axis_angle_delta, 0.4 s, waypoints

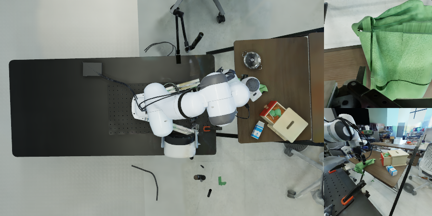R 493 127 35, 8 -1 -100, 5 100 0, 89. Camera 12 55 1991, 0 -3 -100, 100 2 0

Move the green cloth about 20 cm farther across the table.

position: -1.2 0.4 -2.8; rotation: 0.02 0.04 -1.00 0.4
